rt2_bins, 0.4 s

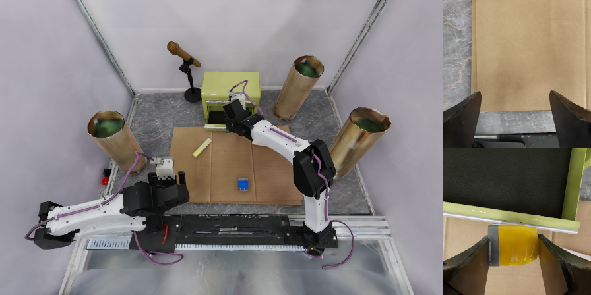R 436 4 121, 74 11 -66, 17 -98 3, 52. L 137 233 122, 76 5 -64, 8 -100 1, 75. Camera -98 6 853, 49 7 -87, 8 -100 -3

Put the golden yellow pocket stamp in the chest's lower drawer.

0 163 126 127 134 122 114 117 128 128 128 128 128 128 29
